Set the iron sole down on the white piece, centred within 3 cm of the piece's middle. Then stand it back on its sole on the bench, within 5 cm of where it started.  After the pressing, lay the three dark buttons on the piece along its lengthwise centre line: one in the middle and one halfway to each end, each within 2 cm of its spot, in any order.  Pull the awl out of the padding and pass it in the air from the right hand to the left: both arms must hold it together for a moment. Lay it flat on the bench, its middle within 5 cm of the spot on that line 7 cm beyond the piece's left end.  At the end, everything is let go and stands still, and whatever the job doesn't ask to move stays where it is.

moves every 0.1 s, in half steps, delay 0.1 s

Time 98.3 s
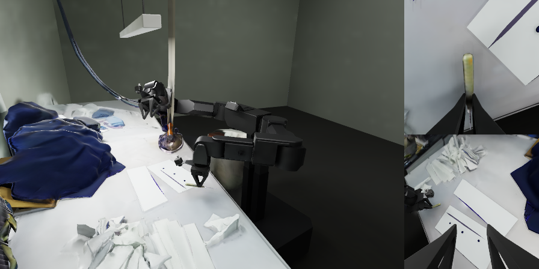C520 R437579521498563422409531527038e444578630 L498640467495600501514500599008e579583456

L508536498e493472507
L509518497
hold
L501502503
L502502504498502499516
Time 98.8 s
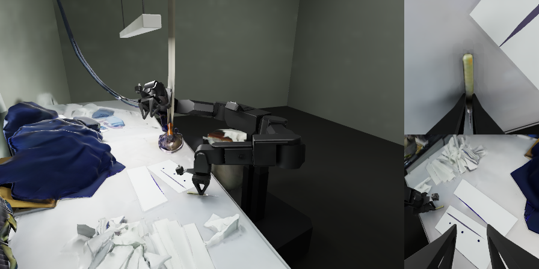C520 R437579521498563422409531527038e444578630 L499644466496600500513500599008e578582456

L502502504498502499516
L501498503500502500514
hold
hold
hold
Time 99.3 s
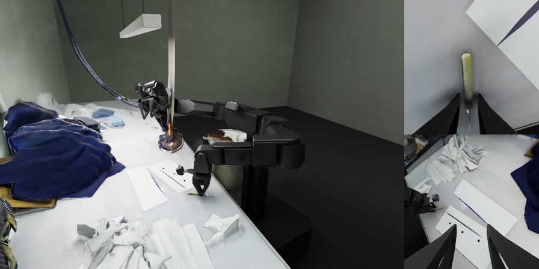C520 R437579521498563422409531527038e444578630 L499644467496600500514500599023e578580457

hold
L500472500
L500446500
L496428502e503442514
L494434498e501438517
L499444490
L497464501
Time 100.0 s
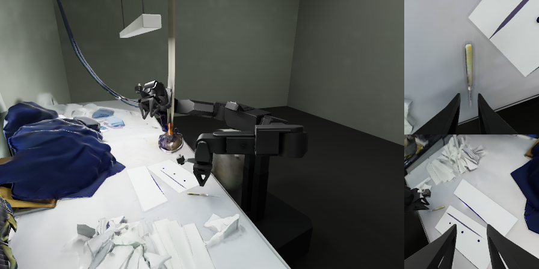C520 R437579521498563422409531527038e444578630 L499630467495600500515501599023e580571459

L496482499
L495478497e493460514
L494474498e492450519
L497472491494498498500
L495480497
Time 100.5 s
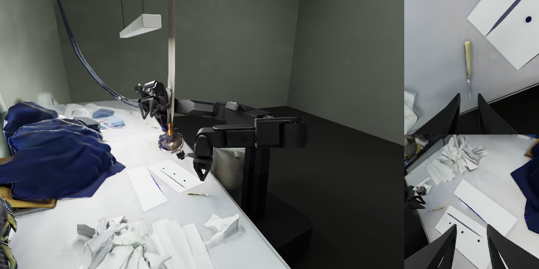C520 R437579521498563422409531527038e444578630 L499625467496600500515501599023e579564461

L498486496
L495482497e496470514
L495480497e494466516
L496480492
L496492495
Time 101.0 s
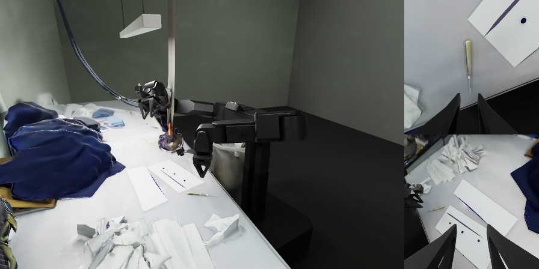C520 R437579521498563422409531527038e444578630 L500622467497600499515501599023e579560463

L497496498
L496498499
L496498499
L496498499
L496498499
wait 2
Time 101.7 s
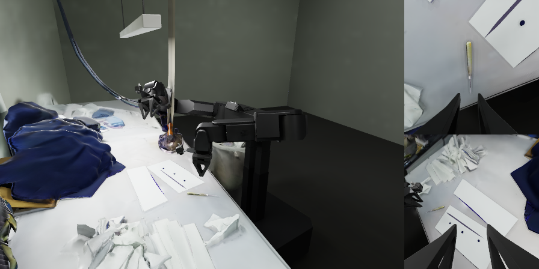C520 R437579521498563422409531527038e444578631 L499622467496600500514501599023e579560464

hold
hold
R517498514
R532498528
R552498542
R562498544
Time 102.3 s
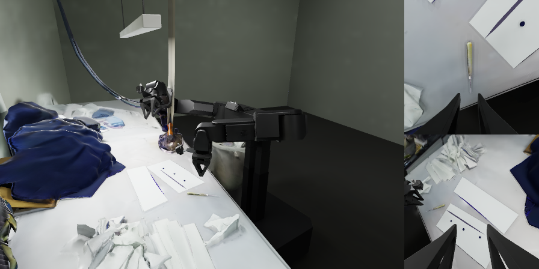C520 R440579526498564423410533530038e444579634 L499622467496600500514501599023e579560464

R569496544499496504500
R569494544499496504500
R568492546498494506500e502508530
R565488546498494506500e503508528
R565494543498496506500
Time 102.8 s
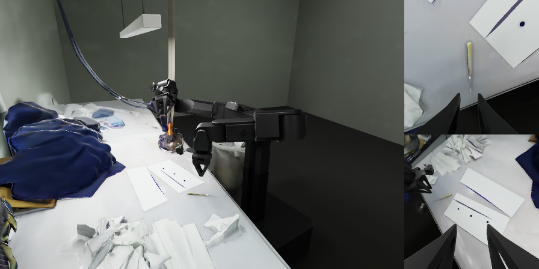C520 R453578537498563422410533529038e445580643 L499622467496600500514501599023e579560464

R560502543
R546502528499494504500
R538496526499496504500
R537496524
R538492526498496506500
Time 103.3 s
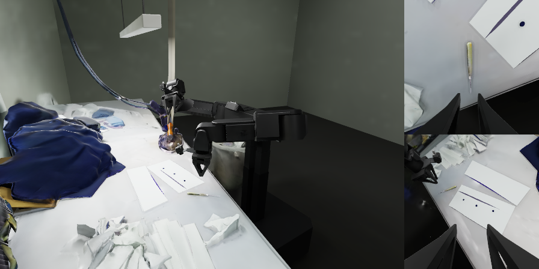C520 R462580545498564423410533530038e445581648 L499622467496600500514501599023e579560464

R532490521497496505500
R525494517
R522494514
R520494513
R518492512
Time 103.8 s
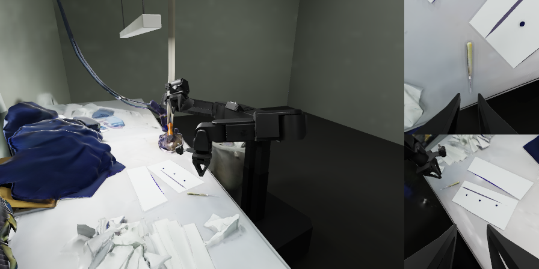C520 R467580548499564423410533529038e446581650 L499622467496600500514501599023e579560464

R518492512
R521492512
R517494511e498504496
R513494506e499504494
R508496498
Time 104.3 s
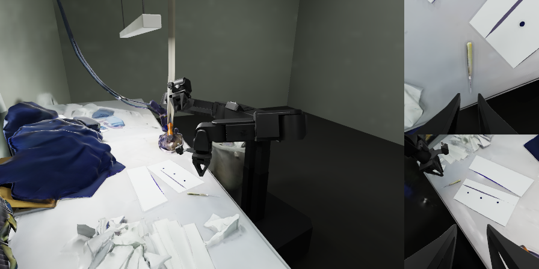C520 R470578551498563422410532528038e446581651 L499622467496600500514501599023e579560464

R506504499
R506504499
R507504497
R504504498
R504502498
R502502497
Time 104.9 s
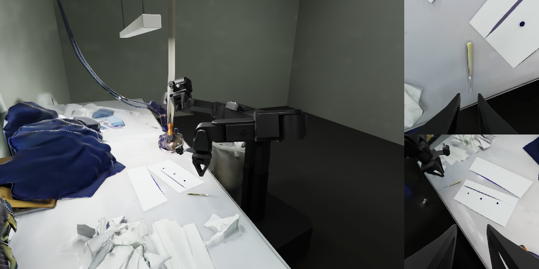C520 R470578551498563422409532528038e446581651 L499622467496600500514501599023e579560464

hold
hold
hold
hold
hold
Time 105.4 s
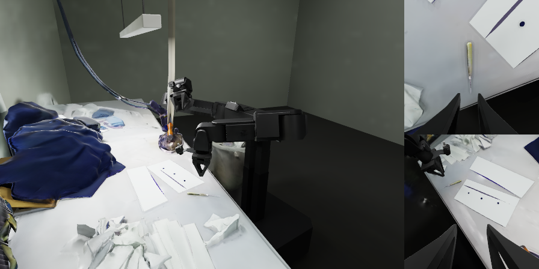C520 R470578551498563422409532528038e446581651 L499622467496600500514501599023e579560464

hold
hold
hold
hold
hold
